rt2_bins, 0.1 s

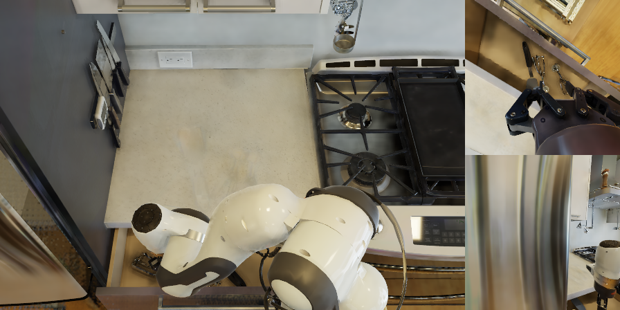R 250 288 22, 10 -11 -99, -49 86 -15, 61. Camera -224 158 1245, 56 -2 -83, -4 -100 0

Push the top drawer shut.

0 122 129 128 129 123 122 78
